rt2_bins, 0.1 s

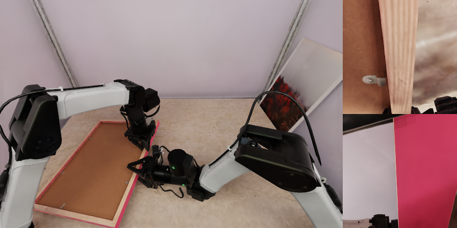R 210 139 74, 21 97 -14, -3 -14 -99, 42. L 302 108 81, -17 -14 -98, -21 -96 17, 14. Camera -86 3 579, 77 0 -64, 0 -100 0

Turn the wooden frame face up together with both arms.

0 128 128 129 129 128 128 255 128 128 128 128 128 128 255
